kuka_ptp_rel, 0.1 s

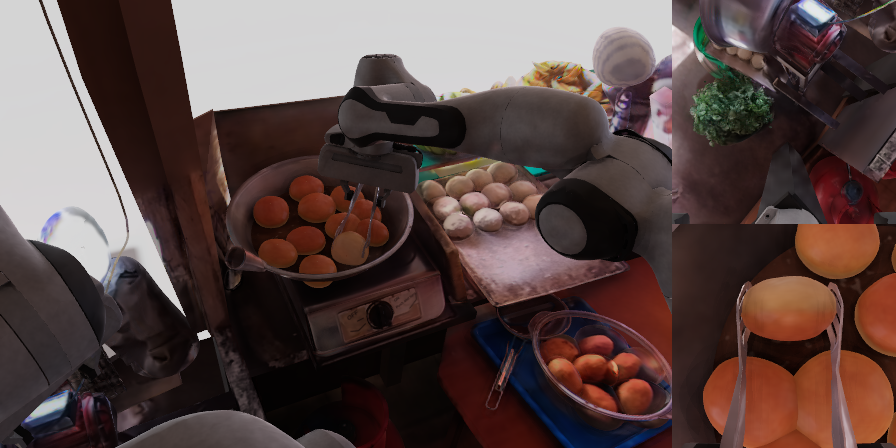R joints 25 45 0 -66 12 102 -83, 639 41 224, -23 12 -97, 51 86 -1, 54. L joints 32 -59 15 -153 13 95 35, 154 512 408, 0 -1 -100, 75 -66 0, 78. Camera -242 279 983, 72 -15 -67, -20 -98 0

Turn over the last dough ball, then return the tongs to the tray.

R: PTP_REL {A1 -0.01, A2 0.12, A3 -0.05, A4 0.25, A5 0.01, A6 -0.34, A7 -0.04}
R: GRIP(49.0)
